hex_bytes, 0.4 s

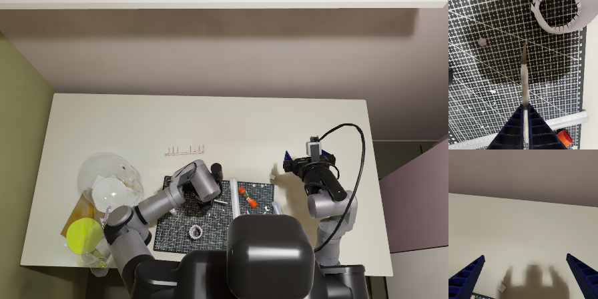R 260 1109 401, -13 56 81, 99 2 15, 103. L -63 1300 272, 0 100 0, 22 0 98, 7. Camera 1354, -1 94 34, 100 1 0

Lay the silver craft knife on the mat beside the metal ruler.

8008008008008008000007857518097F67FD9DCFFF
